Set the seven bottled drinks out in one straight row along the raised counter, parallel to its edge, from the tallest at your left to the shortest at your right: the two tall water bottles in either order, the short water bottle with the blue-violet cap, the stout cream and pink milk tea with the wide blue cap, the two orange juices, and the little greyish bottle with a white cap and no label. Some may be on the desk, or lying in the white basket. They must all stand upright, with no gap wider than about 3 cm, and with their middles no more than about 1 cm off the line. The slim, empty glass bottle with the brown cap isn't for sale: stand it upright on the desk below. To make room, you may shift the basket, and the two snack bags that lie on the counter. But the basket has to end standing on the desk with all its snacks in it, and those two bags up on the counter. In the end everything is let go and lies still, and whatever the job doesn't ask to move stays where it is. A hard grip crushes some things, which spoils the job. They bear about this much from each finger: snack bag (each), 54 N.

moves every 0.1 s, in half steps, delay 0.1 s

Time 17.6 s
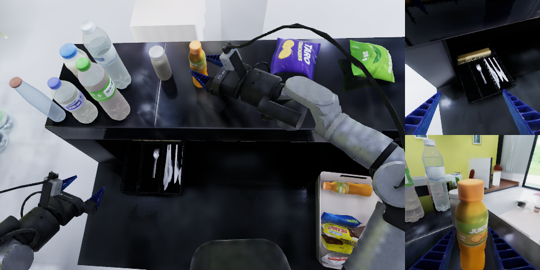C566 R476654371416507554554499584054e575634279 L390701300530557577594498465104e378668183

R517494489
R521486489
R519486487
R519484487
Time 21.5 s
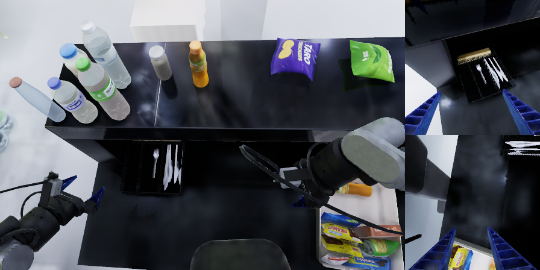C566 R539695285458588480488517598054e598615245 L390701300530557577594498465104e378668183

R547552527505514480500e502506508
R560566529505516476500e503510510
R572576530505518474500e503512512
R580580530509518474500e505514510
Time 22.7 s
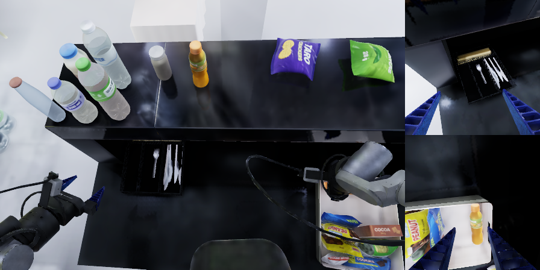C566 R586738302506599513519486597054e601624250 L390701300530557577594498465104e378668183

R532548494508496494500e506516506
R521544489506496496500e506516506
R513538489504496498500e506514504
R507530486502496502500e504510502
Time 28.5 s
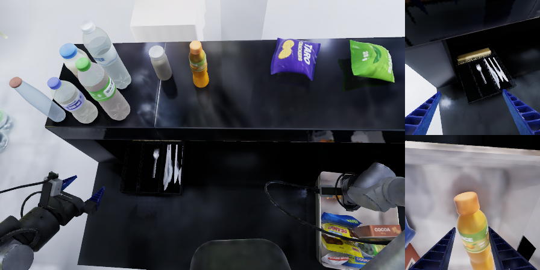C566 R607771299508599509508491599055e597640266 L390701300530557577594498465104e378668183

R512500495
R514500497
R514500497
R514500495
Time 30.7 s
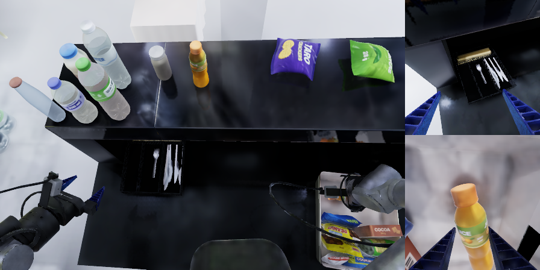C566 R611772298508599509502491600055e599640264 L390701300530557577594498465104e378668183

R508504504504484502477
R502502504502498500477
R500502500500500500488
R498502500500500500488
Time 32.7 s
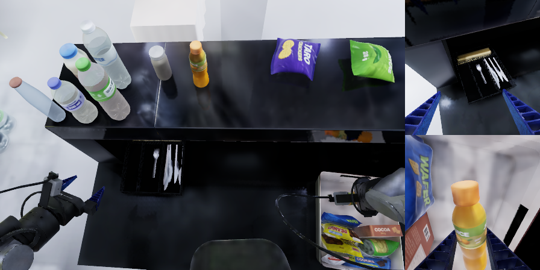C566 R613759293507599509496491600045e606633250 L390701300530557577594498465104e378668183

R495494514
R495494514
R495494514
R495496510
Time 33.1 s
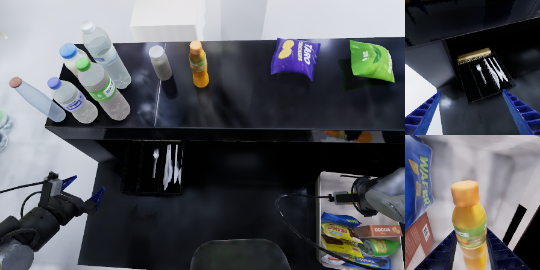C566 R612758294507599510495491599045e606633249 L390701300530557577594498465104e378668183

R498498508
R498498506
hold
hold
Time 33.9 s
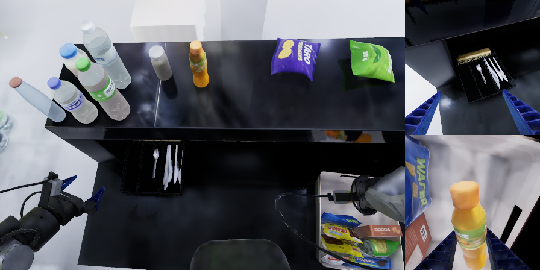C566 R612758295507599510495490599045e606633249 L390701300530557577594498465104e378668183

hold
hold
hold
hold
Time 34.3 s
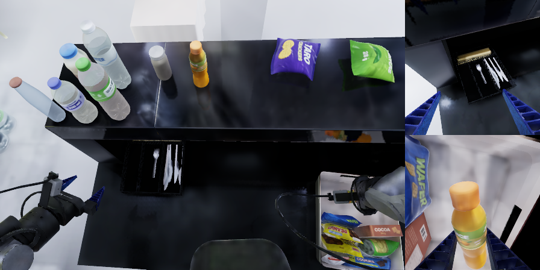C566 R612758295507599511495490599045e606633249 L390701300530557577594498465104e378668183

hold
hold
hold
hold
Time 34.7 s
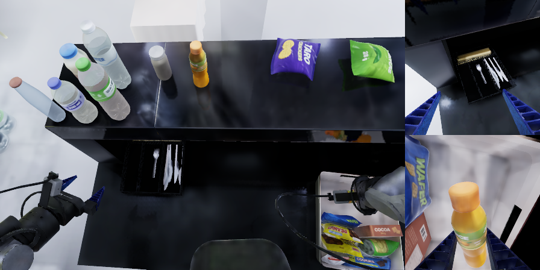C566 R612758295507599511495490599045e606633249 L390701300530557577594498465104e378668183

hold
hold
hold
hold
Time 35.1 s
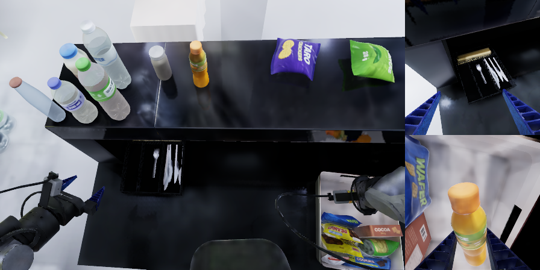C566 R612758295507599511495490599045e606633249 L390701300530557577594498465104e378668183

hold
hold
hold
hold
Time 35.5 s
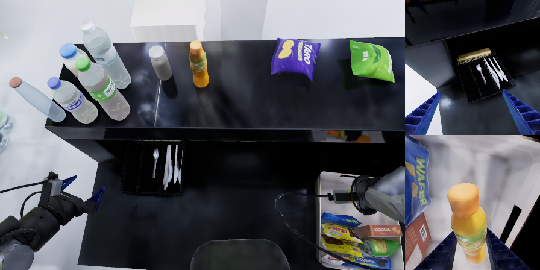C566 R612758295507599511495490599045e606633249 L390701300530557577594498465104e378668183

hold
hold
hold
hold
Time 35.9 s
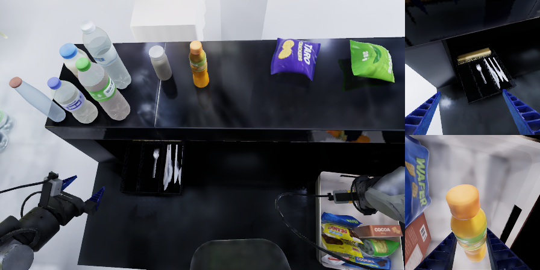C566 R612758295507599511495490599045e606633250 L390701300530557577594498465104e378668183

hold
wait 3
Re500500498
R498494502500506502490e502500494
R496486502500512506490e505498488
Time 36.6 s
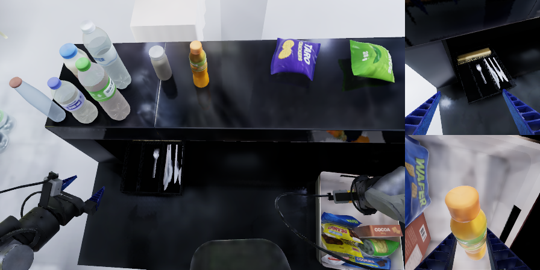C566 R612758295507599510497490599045e607632249 L390701300530557577594498465104e378668183

R492478506500516508490e507496482
R486474507499520510490e509498478
R471468508499522516490e511498475
R457460512499524522490e512500473
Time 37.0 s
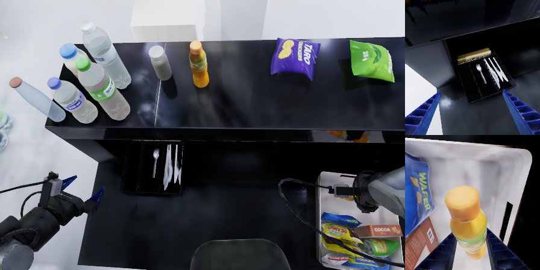C566 R608752296499600508512492599045e608632245 L390701300530557577594498465104e378668183

R445454513498524528490e514502471
R429446514500522534490e514504469
R413434517500520542490e514508467
R399422516499514548490e516514469
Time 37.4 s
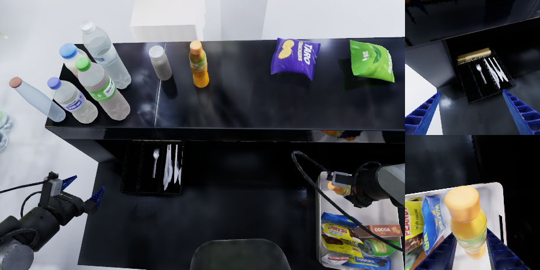C566 R592741298475596508530499595045e611633239 L390701300530557577594498465104e378668183

R389408518501510552490e516518471
R379390519503504556490e514520473
R377372515505498560490e513524477
R383354512509494563490e513526477
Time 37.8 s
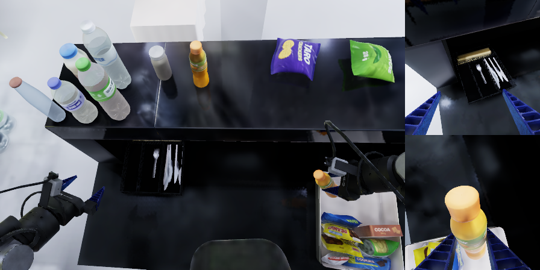C566 R567718301438578510530512595045e614638233 L390701300530557577594498465104e378668183

R396344500511490563490e513532479
R406334491514484565490e513536483
R423332482517482561490e511532489
R443336475517480557490e508530492
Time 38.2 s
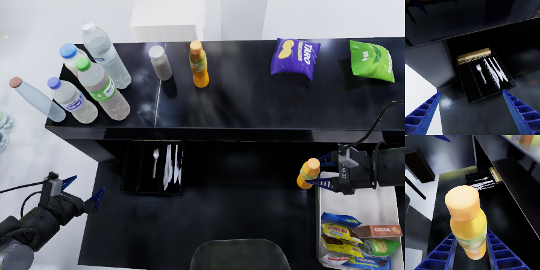C566 R547684299409541508514513598045e616643230 L390701300530557577594498465104e378668183

R460342466519480553490e506528496
R474360463517482547490e504526496
R486380461516482541490e504522500
R496402466514484533490e502518502
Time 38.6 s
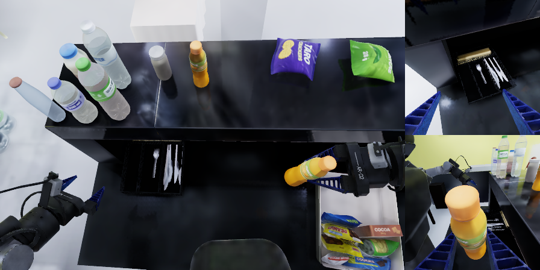C566 R541655291400507497497502600045e617648229 L390701300530557577594498465104e378668183

R501430474511490525490e502514500
R503458484507494516490e502508500
R500482494502498508490e500504500
R500492498
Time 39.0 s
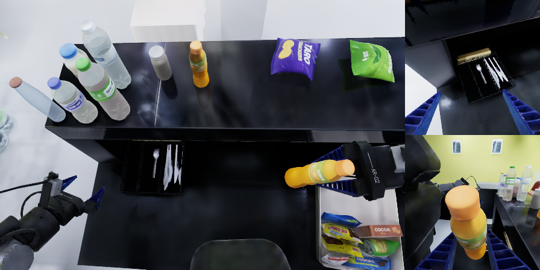C566 R541646288400497491492496600045e618650229 L390701300530557577594498465104e378668183

R500494500
R498494498
R498496498
R498496498
R500496500
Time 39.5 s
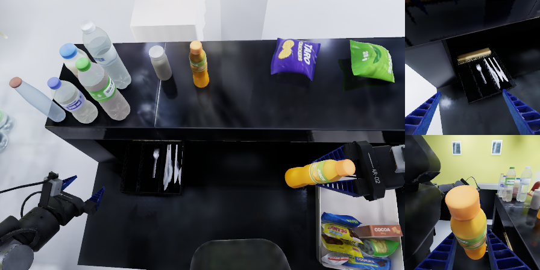C566 R541646288400496492492496600045e618651229 L390701300530557577594498465104e378668183

hold
hold
hold
R500500508498502496490e498492502
R498502534493512488490e496472504
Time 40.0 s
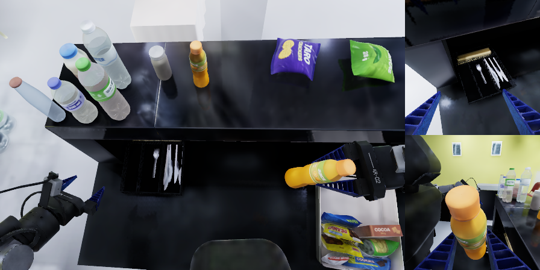C566 R541645288400497492492497600045e617648230 L390701300530557577594498465104e378668183

R496506568487524477490e490448507
R497510598484534467490e481430515
R495510622482542461490e471416524
R492504638482548461490e458408534
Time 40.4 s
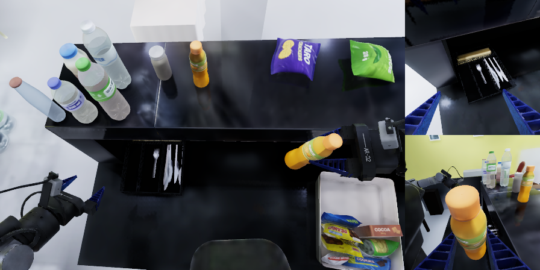C566 R540647308403519515517509598045e612636234 L390701300530557577594498465104e378668183

R480500647486548463490e445410549
R466494650492546468490e431416560
R442490647495542474490e420428572
R418494638499536480490e412444577
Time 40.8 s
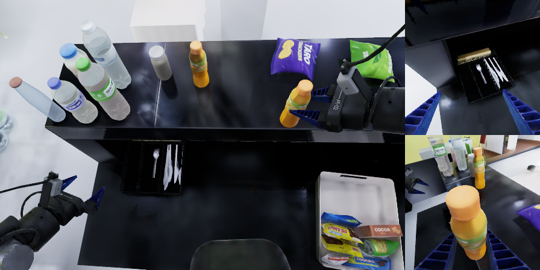C566 R532647340421543543552510585045e599619245 L390701300530557577594498465104e378668183

R399496623503528488490e410462577
R386502602504522496490e412478573
R385506582504516502490e418492564
R395508560504510504490e431502554
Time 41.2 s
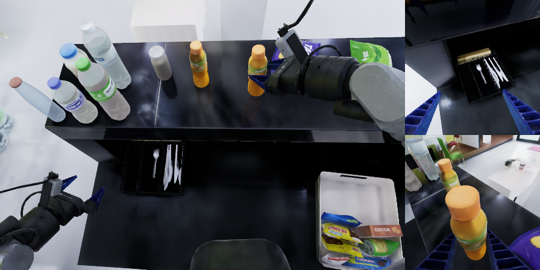C566 R508648361431546556566508575045e582612259 L390701300530557577594498465104e378668183

R419506544504508504490e450506539
R455500526504506504490e471504522
R485492513e490502507
R502490508
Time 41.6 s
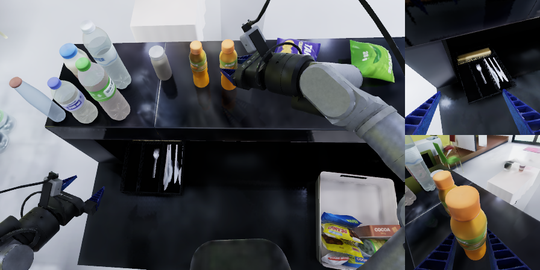C566 R497650366432544559569510572045e574613266 L390701300530557577594498465104e378668183

R502492506
R504492506
R504492506
R504490506
R504492506
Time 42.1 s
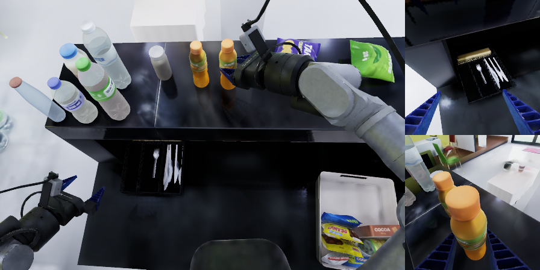C566 R497650366432544559569509572045e573613266 L390701300530557577594498465104e378668183

R502494504
hold
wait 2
R492500508
R483502513504500502490
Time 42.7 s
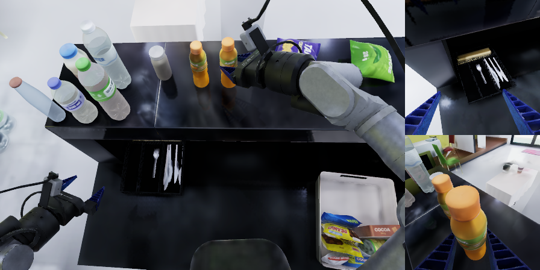C566 R497649367432543560569509572045e573614267 L390701300530557577594498465104e378668183

R481512513
R483522509502498502490
R488522505
R492516502
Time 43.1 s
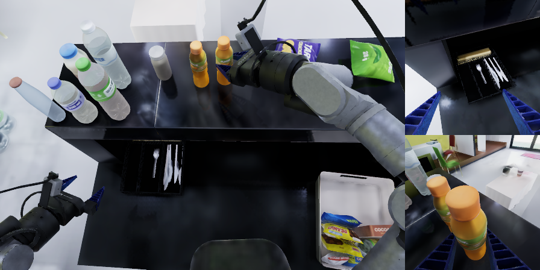C566 R494652370432540561569508572045e572615269 L390701300530557577594498465104e378668183

R492514498
R494514498
R496512498
R496510496
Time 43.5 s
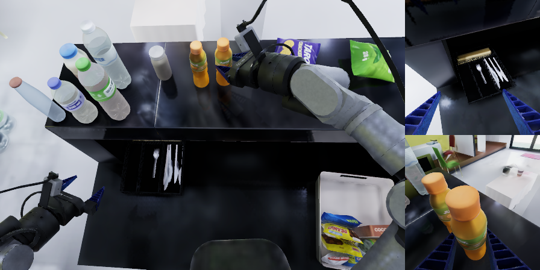C566 R494654370432541561569508572045e572616270 L390701300530557577594498465104e378668183

R494506496
R496506496
R496504498500500500514
R496504496500500500512
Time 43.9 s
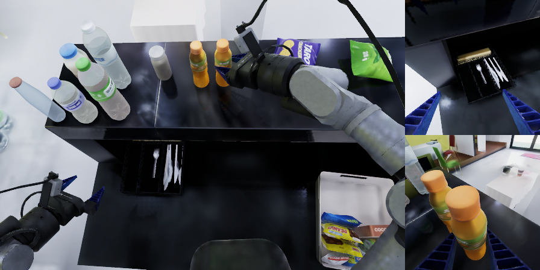C566 R493653371432540561569508572048e572616270 L390701300530557577594498465104e378668183

R498506494498498500508
R500522492
R502516496
R500508498
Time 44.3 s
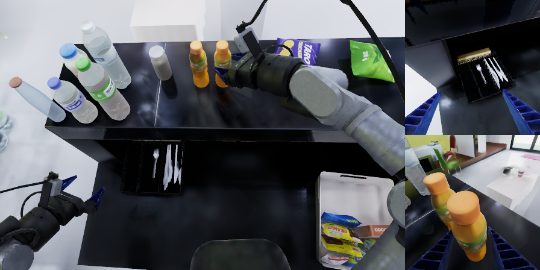C566 R493653370431539561568508572056e573616269 L390701300530557577594498465104e378668183

R506500492
R515492487
R519486483
R517488483
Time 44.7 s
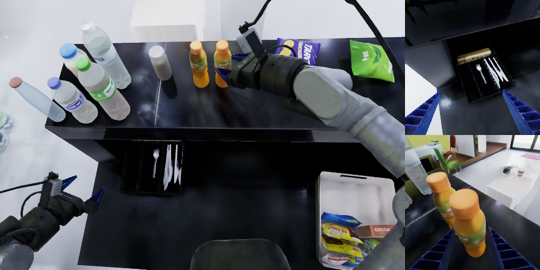C566 R495652368431540561568508572056e575615268 L390701300530557577594498465104e378668183

R517490483
R517488483
R515488481
R513486481
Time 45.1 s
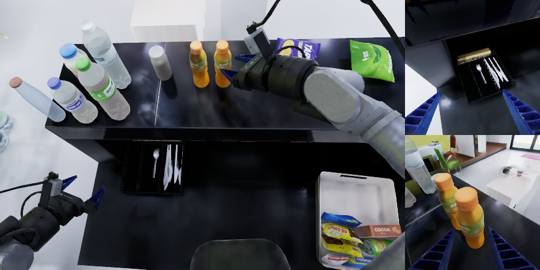C566 R499649365431540561568508572056e578614264 L390701300530557577594498465104e378668183

R509494488
R502500496
R500504498
hold
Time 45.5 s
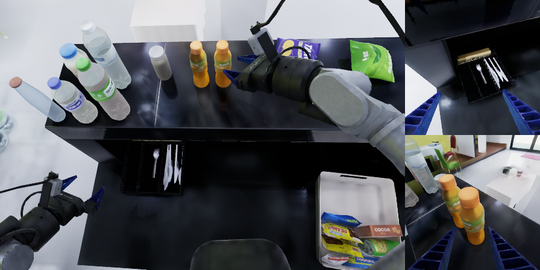C566 R500648363431540560568508573056e580612261 L390701300530557577594498465104e378668183

R530496500500504494500e507494488
R606486502499512484500e528488463
R694474497495522478500e551486439
R757476484491532475500e566494424
R766494463483538479500e566506424
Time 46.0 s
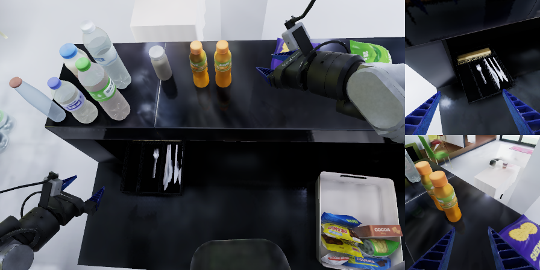C566 R536645361448552567579500562056e587611253 L390701300530557577594498465104e378668183

R725514448479534487500e555514439
R640516460486522493500e536514462
R555506483496510498500e515506485
R508500496
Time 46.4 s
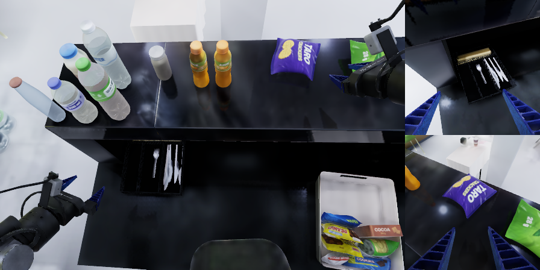C566 R568647354463562569588500547056e596613243 L390701300530557577594498465104e378668183

hold
hold
hold
L496496506e498500506
L481484521e489496523
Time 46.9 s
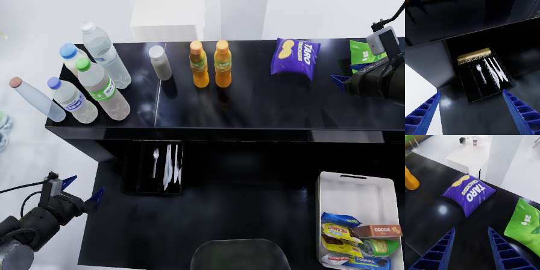C566 R568647354463562569588500547056e596613242 L390701300529557577594499465104e377667185

L464464540500498500500e478490545
L449442557502494502500e473482563
L442418571504494500500e472474575
L440392575506492500500e475462585
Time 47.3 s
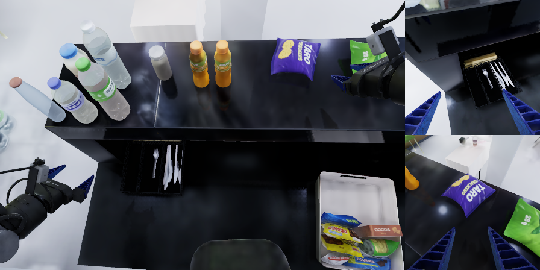C566 R568647354463562569588500547056e596613242 L380690311527557578595499468104e373663195

L442370573508490500500e481452583
L448354563510490499500e490442578
L459348550512490497500e498438568
L468354534512492497500e505438554
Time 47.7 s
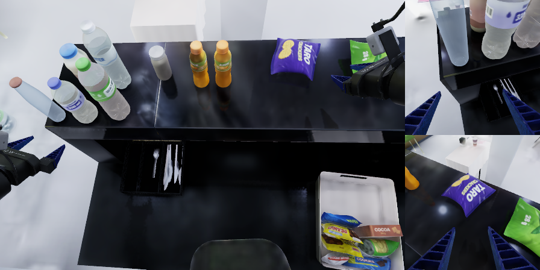C566 R568648354463562569588500547056e596613242 L370661324522551583597501474104e371653211

L479368519512494497500e508444542
L485396509510494497500e509456527
L494436504506496496500e507472514
L498472500e504490506
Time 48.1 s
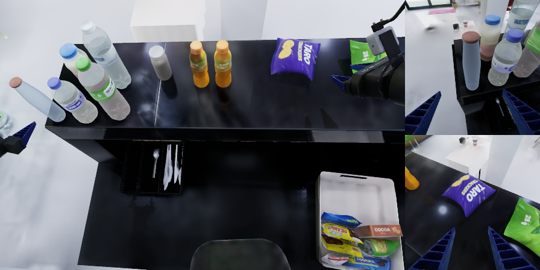C566 R568648354463562569588500547056e596613242 L367640327520545587598500478104e372644217

L500494500
hold
hold
hold
